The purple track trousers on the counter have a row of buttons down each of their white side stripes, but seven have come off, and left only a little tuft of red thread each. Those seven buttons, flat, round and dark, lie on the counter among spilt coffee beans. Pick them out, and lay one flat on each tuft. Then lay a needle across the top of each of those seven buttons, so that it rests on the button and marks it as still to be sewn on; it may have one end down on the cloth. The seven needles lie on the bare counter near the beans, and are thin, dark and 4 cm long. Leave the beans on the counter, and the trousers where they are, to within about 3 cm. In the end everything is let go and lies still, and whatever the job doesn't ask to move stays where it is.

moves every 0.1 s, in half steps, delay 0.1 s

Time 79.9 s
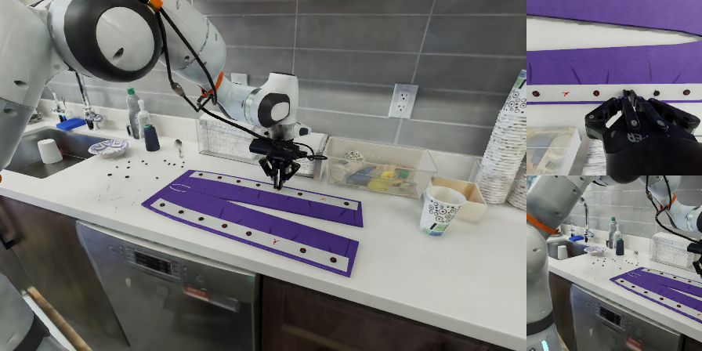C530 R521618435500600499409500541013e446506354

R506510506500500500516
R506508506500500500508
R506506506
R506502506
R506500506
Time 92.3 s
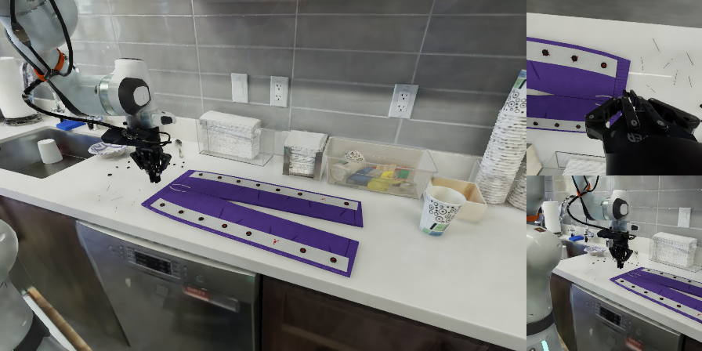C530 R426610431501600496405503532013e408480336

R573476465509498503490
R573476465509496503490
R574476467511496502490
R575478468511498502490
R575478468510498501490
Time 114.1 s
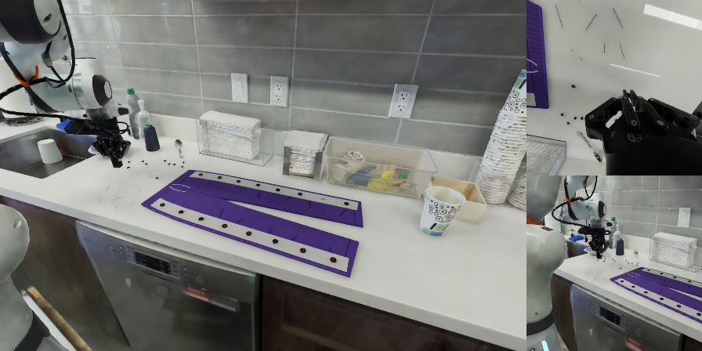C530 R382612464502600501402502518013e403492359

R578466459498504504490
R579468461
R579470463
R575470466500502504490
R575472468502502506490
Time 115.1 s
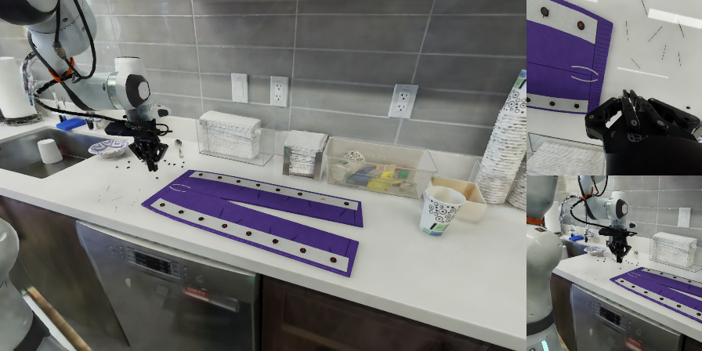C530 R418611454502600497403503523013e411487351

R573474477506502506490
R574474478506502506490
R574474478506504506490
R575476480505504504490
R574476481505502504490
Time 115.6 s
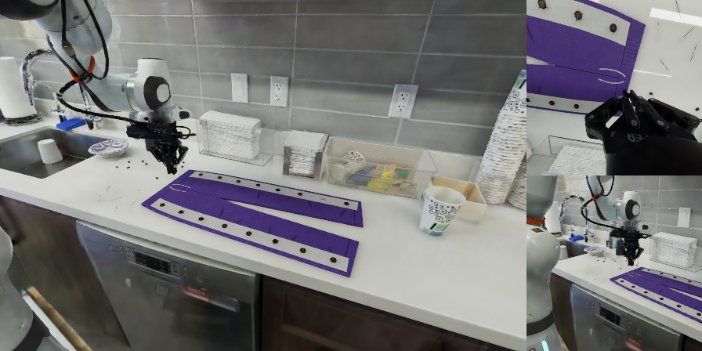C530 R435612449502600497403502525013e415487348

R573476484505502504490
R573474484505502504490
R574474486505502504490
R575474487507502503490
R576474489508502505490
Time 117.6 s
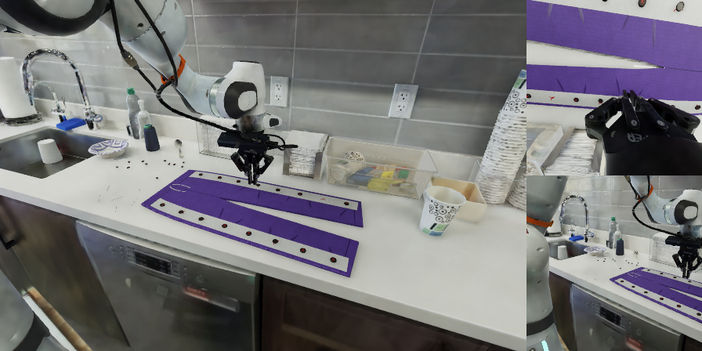C530 R504611429503600498406503533013e435492346

R587484506504502507490
R585484507504502507490
R585484507504502507490
R585484507503502505490
R586484508503502505490
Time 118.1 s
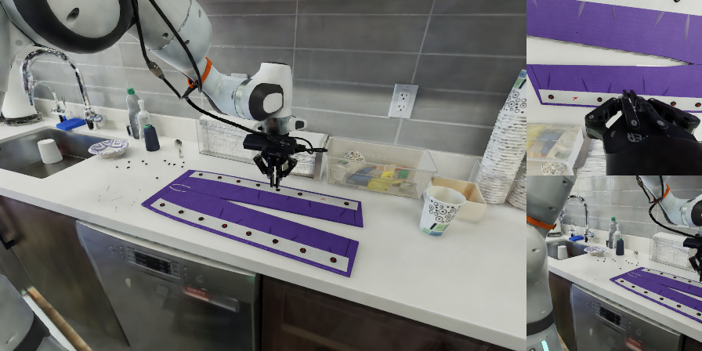C530 R521611425503600498407503536013e442497348

R586484508504502507490
R588486510504502507490
R586490511504500507490
R586494511504500507490
R580500513504500507490
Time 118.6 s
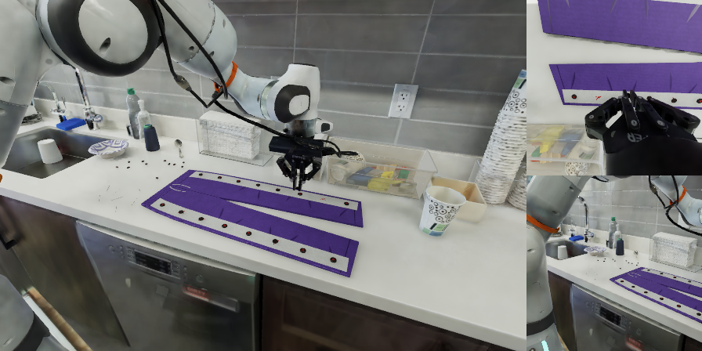C530 R538611420502600498408503538013e449504349

R572506515504502507490
R550502522506500506490
R541502523506500506490
R535500525505500504490
R530496524505500504490
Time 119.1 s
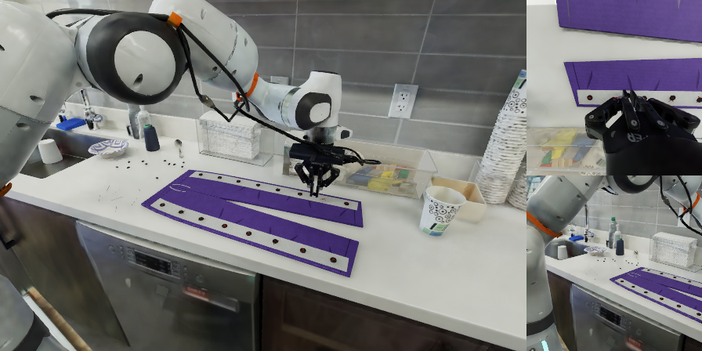C530 R549615418502600497408503540013e456513350

R524496523505500504490
R520496523506500506490
R517494522506500506490
R512490523506498506490
R510490522506498506490
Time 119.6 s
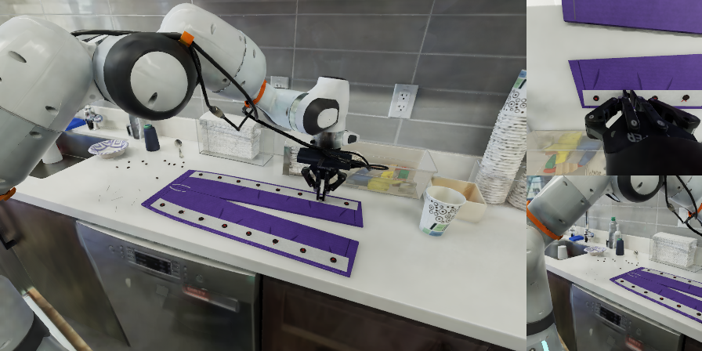C530 R554619418502600497409503541013e459518351

R507492522506500506490
R504490524506500506490
R501490523505500504490
R499488524505500504490
R496488524505498504490
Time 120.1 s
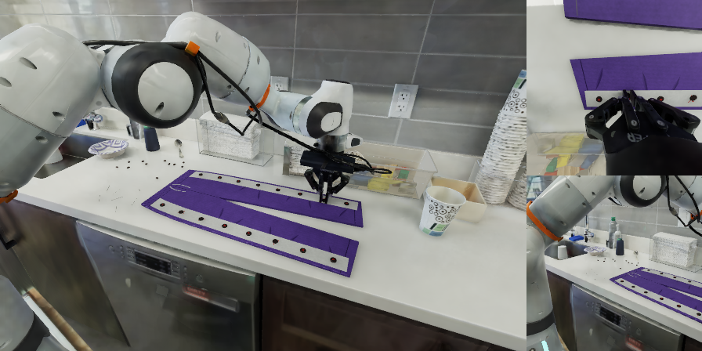C530 R555620417502600498409503541013e460520351

R496486524505498504490
R495486522505498504490
R494486523505498504490
R494486523505498504490
R494488520
R496488517
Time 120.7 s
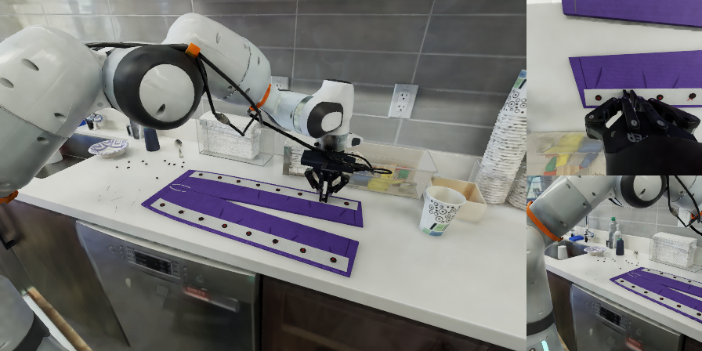C530 R555619419501600499409501541013e461520352

R498492511
R499496506
hold
hold
R500502496
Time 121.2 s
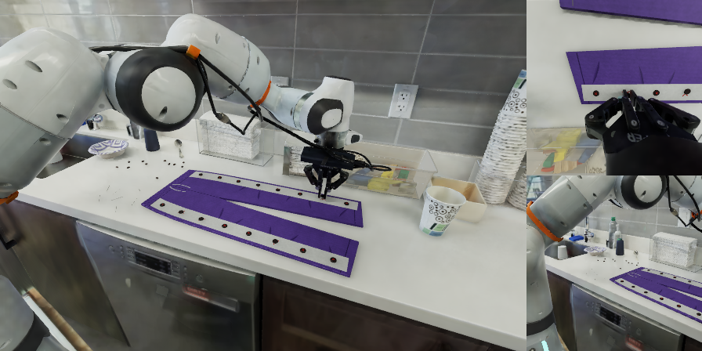C530 R555618421500600500409500540013e461521352

R500500496
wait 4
R501502497
R502506496
R502508496
R502508496
R502508499
R502506499
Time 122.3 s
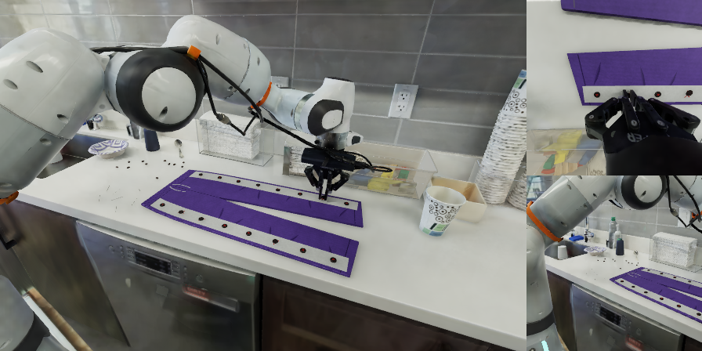C530 R555619420500600499409500541013e461521352

R503506501500500500514
R503504501500500500511
R503504501500500500511
hold
hold
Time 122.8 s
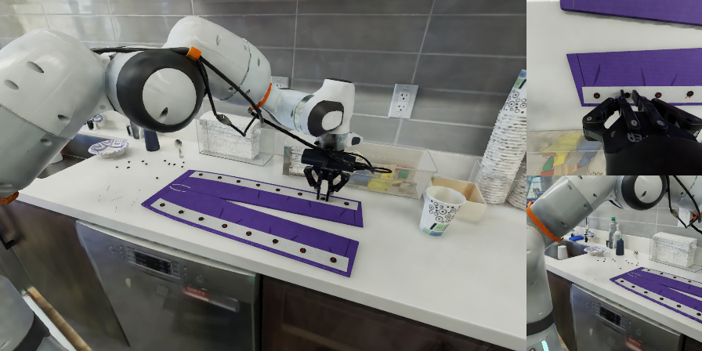C530 R555620420500600499409500541024e461522352

hold
hold
hold
hold
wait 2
R499486498
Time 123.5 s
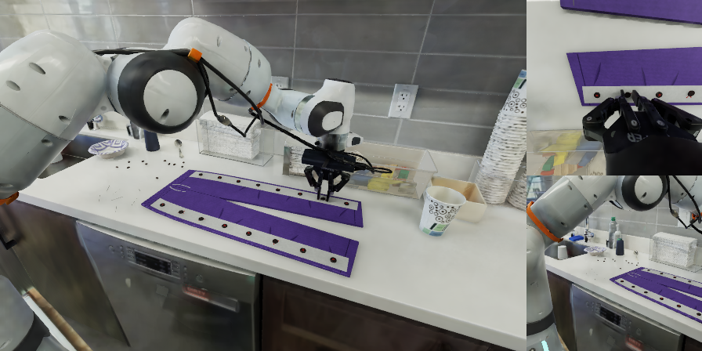C530 R555620420500600499409500540024e461522352

R499472498
R492458498
R482446498501496502500
R463444495499494503500
R445444493499492503500
R419454493499492503500
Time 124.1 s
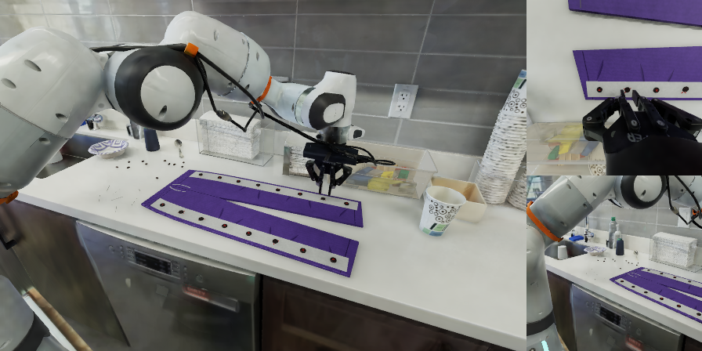C530 R556613421501600500408501539024e459519352

R397464492498492504500
R382474491499492503500
R374480489500492500500
R372484485500494500500
R369486482500494500500
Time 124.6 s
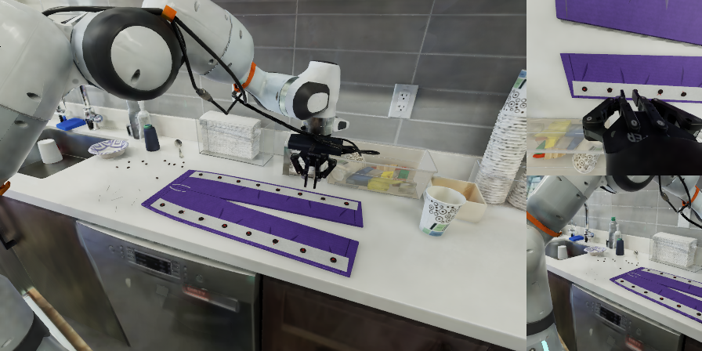C530 R541609423499600500406499534024e452508350

R370486479
R373486480501498497500
R371486481500498496500
R371486481
R373488480500498496500
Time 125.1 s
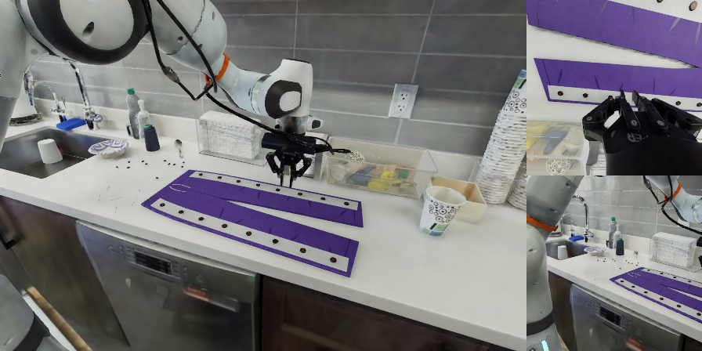C530 R522609423498600500404498529024e443497347

R374488479
R376490478498498494500
R379490478498498494500
R380490480498498494500
R380490480500498493500
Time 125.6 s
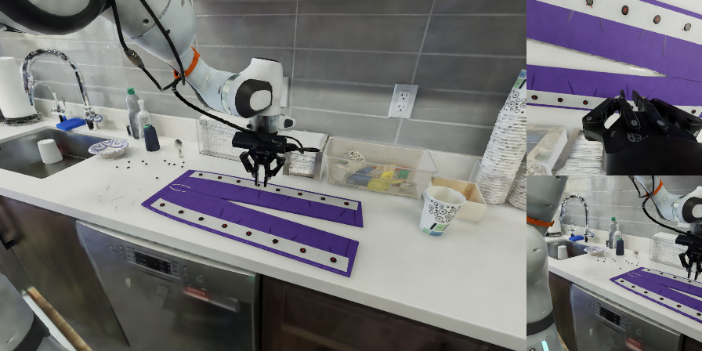C530 R501608424497600500403497526024e433489342

R383490478500498493500
R383492478500498493500
R385492477500498493500
R386492478500498493500
R386492478500498493500
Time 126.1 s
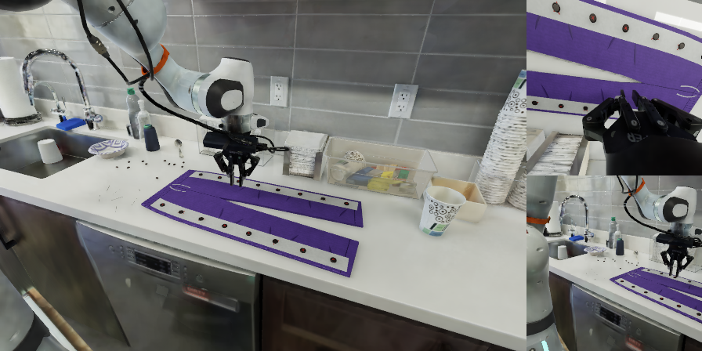C530 R482608424496600500403496522024e425484339

R386492478499498491500
R388492477499498491500
R388492477502498492500
R389492476502496492500
R392492477502498492500
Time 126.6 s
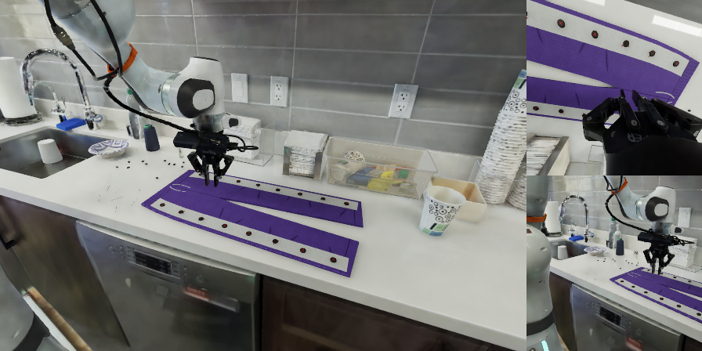C530 R465608424496600499402497519024e418481335

R392492477502498492500
R390494478502498492500
R393494478502498492500
R393496478503498493500
R393496478503498493500
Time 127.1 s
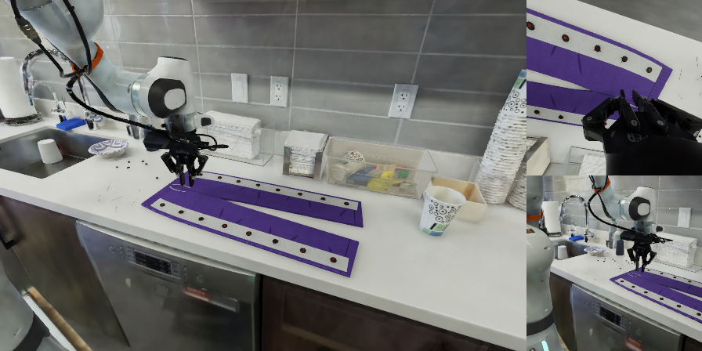C530 R447608424497600499401497515024e412479331

R395496477503498493500
R393496478503500493500
R393498478504500495500
R396498479504500495500
R400506479504498495500
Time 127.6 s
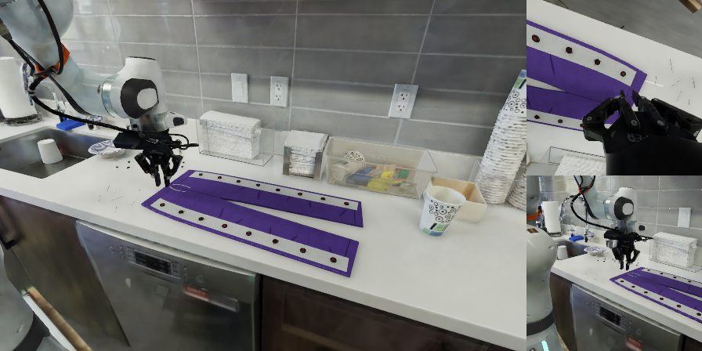C530 R428609424498600498401498511024e407477329

R404510481
R413520480504498495500
R423524481502498496500
R438528481502496496500
R449530483502496496500
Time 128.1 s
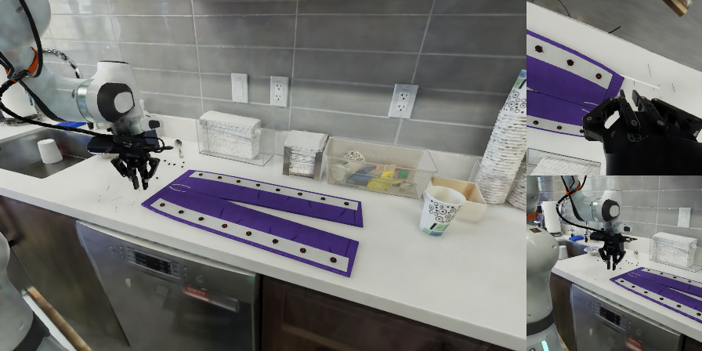C530 R413611424498600498400498507024e404477329

R462532486
R472532487502498496500
R482530488
R490526488
R492522488504500495500
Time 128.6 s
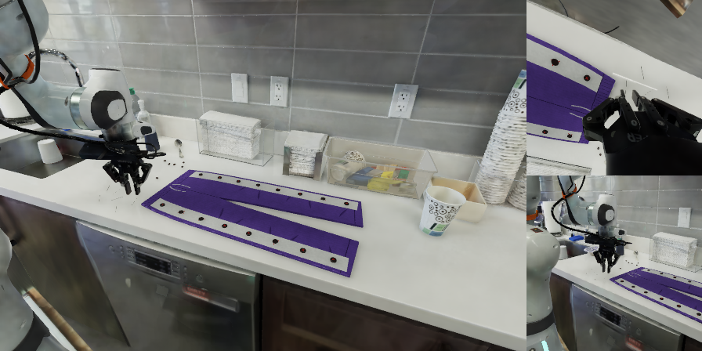C530 R409616423497600498400497504024e404478331

R495520489504502495500
R495518489503502493500
R496518486503502493500
R497518488503502493500
R494518487501502494500
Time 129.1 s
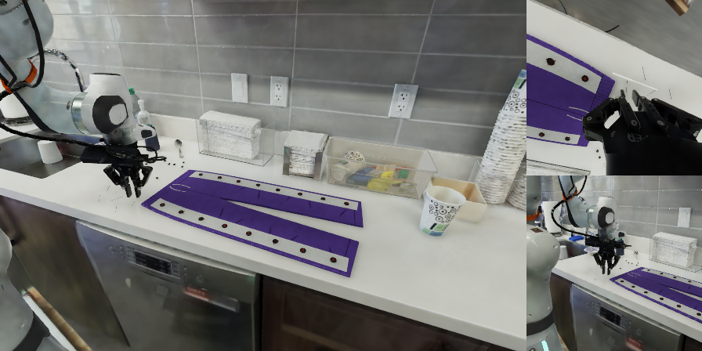C530 R408618423498600499400498504024e405478333

R494516487
R495516489
R495514489504502495500
R496514491504502495500
R497514488503502493500
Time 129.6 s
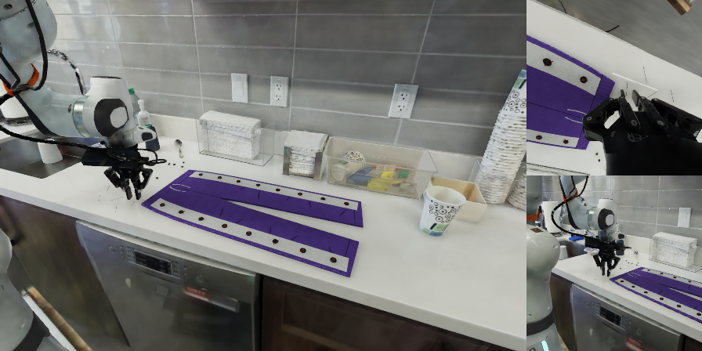C530 R408620423497600499400497504024e405479334

R496514483501502494500
R496512483501502494500
R496512483504502495500
R496510483504502495500
R496508483503502493500
